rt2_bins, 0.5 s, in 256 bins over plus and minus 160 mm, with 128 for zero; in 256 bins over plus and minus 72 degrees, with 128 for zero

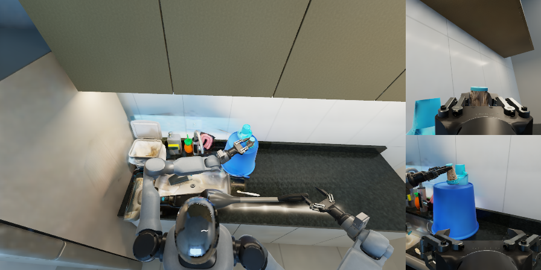R 297 -584 416, 85 45 -28, 47 -88 1, 103. L 582 -304 497, 45 -84 30, -85 -51 -15, 34. Camera -93 -18 1277, 67 3 -74, 5 -100 1

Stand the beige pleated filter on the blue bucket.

0 128 128 128 128 128 128 0 128 128 116 128 128 128 255
